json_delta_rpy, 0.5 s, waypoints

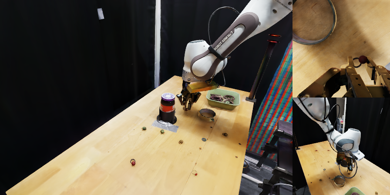R 615 -11 28, 0 0 -100, 57 82 0, 27. Camera 357 658 484, 55 -67 -50, -78 -63 -1

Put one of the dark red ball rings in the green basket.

{"arm": {"position": {"x": -113.1, "y": -130.9, "z": 81.7}, "rotation": {"roll": 0.3, "pitch": -0.2, "yaw": 0.1}, "grip": 0.00}}
